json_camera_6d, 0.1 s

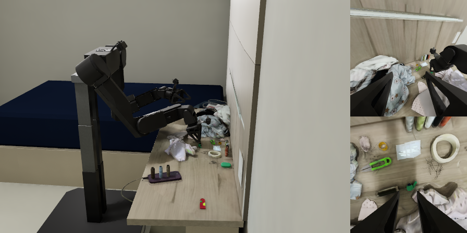R 130 127 1926, 34 91 24, -25 34 -91, 37. L 68 -104 2086, 85 31 -42, -51 30 -81, 71. Camera 824, 0 -94 -34
{"right": {"position": [0.130, 0.127, 1.926], "rotation": [0.905, -0.250, -0.344, -0.251, 0.337, -0.907], "gripper": 0.037}, "left": {"position": [0.068, -0.104, 2.086], "rotation": [0.121, -0.904, -0.409, -0.506, 0.299, -0.809], "gripper": 0.071}}

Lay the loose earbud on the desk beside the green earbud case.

{"right": {"position": [0.132, 0.127, 1.920], "rotation": [0.900, -0.265, -0.347, -0.253, 0.330, -0.909], "gripper": 0.037}, "left": {"position": [0.068, -0.104, 2.086], "rotation": [0.121, -0.904, -0.410, -0.507, 0.299, -0.808], "gripper": 0.072}}
